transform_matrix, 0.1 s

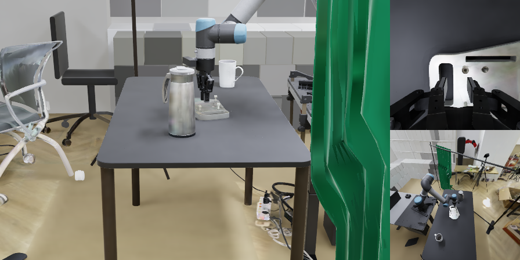R 540 176 81, -1 1 -100, 41 -91 -1, 31. Camera 418 2327 614, 7 -95 -30, -100 -8 1
matrix: 0.912 0.409 -0.006 0.540 0.409 -0.912 0.010 0.176 -0.002 -0.012 -1.000 0.081; gripper: 0.031

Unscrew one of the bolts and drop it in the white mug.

matrix: 0.912 0.409 -0.006 0.546 0.409 -0.912 0.009 0.174 -0.002 -0.011 -1.000 0.082
